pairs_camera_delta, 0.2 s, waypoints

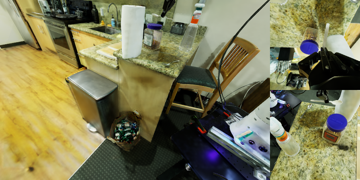R 184 -488 702, -39 53 75, -55 53 -65, 8. Camera 319, 6 -76 -65

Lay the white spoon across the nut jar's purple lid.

position x=-7 y=-36 z=+51 rotation rx=-2.5 ry=+6.6 rz=+5.1 grip=-7
